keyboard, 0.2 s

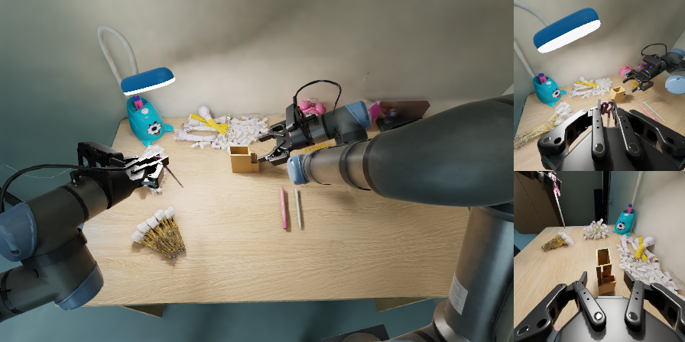R 16 661 508, -85 53 3, 4 0 100, 74. L -228 528 372, 42 46 78, 90 -11 -43, 22. Camera 775, 1 84 54, 100 -1 0

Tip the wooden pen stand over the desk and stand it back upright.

R> a10 f6 x12 L> x22
